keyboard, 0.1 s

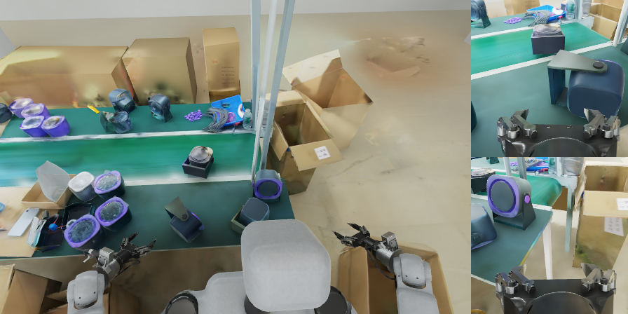R 480 968 405, -36 59 72, 90 2 43, 88. L -398 961 364, 27 57 77, 94 1 -34, 88. Camera 1137, 0 76 65, 100 0 0

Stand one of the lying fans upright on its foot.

R> d1 r1 s2 x40
